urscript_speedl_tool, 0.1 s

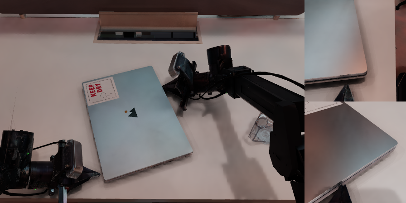R 41 588 509, -85 45 26, 28 -2 96, 0. L -137 590 236, 86 48 19, 21 2 -98, 0. Camera 603, 0 79 61, 100 0 0

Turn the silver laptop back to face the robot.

speedl(in_tool([-0.001, 0.027, -0.026, 0.00, 0.00, 0.00]), a=5) # right
rq_move(255) # right
speedl(in_tool([-0.002, 0.012, -0.027, 0.00, 0.00, 0.00]), a=5) # left
rq_move(255) # left
